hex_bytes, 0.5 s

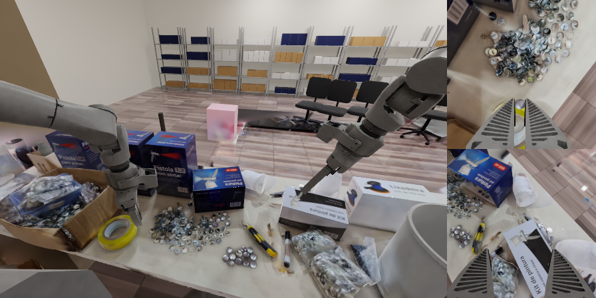R 315 412 476, -22 94 26, 76 0 65, 119. L -305 560 433, 0 100 -1, 37 0 -93, 19. Base. Camera 635, 0 51 86, 100 -1 0

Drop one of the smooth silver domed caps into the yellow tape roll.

80080080080080080001A64E7418338228017DAE02800800800
